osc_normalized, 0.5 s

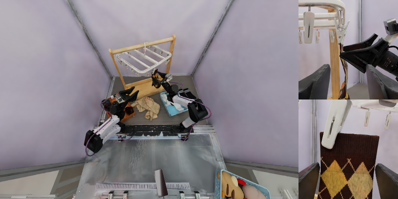R 385 -37 387, 61 61 51, 66 -75 11, 69. L 222 128 402, 52 -56 64, -74 -67 0, 43. Camera -188 4 950, 50 2 -86, -1 -100 -3

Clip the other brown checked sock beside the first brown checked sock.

[-0.001, 0.003, -0.002, 0.000, 0.000, 0.000, -0.73, 0.000, 0.000, 0.000, 0.000, 0.000, 0.000, 0.01]
